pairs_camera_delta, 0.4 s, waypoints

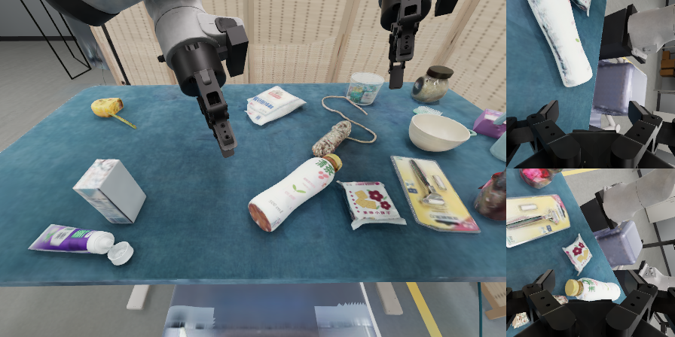R 263 -172 360, -14 99 -8, -47 -14 -87, 85. L -39 -30 319, 35 94 0, 13 -5 -99, 85. Camera 339, -1 -70 -72

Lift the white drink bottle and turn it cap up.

R: position x=-29 y=-47 z=+8 rotation rx=-7.2 ry=+1.4 rz=+25.5 | L: position x=+85 y=+7 z=+22 rotation rx=+4.7 ry=-17.7 rz=+17.7 grip=+1
